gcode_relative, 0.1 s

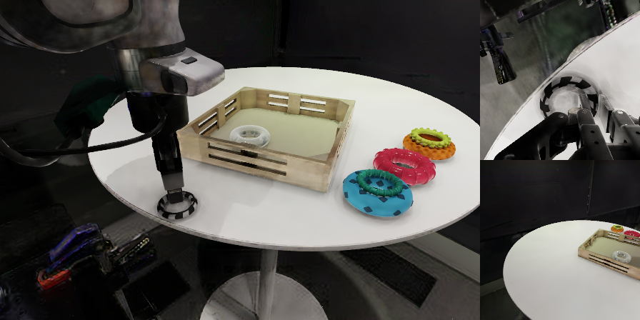R 326 26 13, 0 0 -100, 41 91 0, 14. Camera 166 -313 288, 56 64 -52, 74 -67 -2

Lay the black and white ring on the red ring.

G91 G1 X0.5 Y-0.5 Z0.5 A0.0 B0.0 C0.0 S0.2
